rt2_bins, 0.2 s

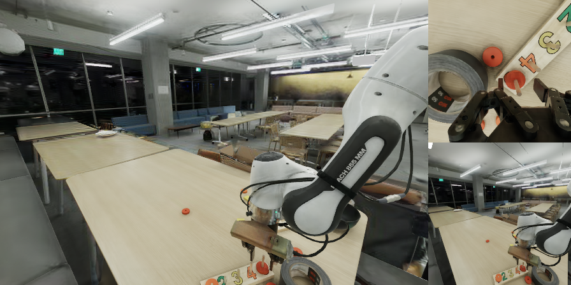R 408 151 42, -1 -1 -100, 98 22 -1, 53. Camera 210 557 539, 67 -69 -27, -72 -70 -1

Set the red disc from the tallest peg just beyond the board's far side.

0 128 128 123 128 128 128 94
